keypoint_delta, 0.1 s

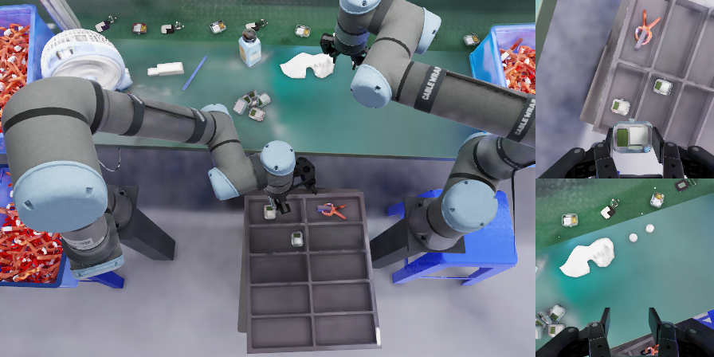R 213 883 627, 10 98 19, 93 -2 -38, 51. L 40 1111 317, 2 100 -3, 33 -3 -94, 49. Camera 1134, 1 95 32, 100 -1 0

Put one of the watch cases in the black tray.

R402549510511504484497500476 L531568430475501518512497494
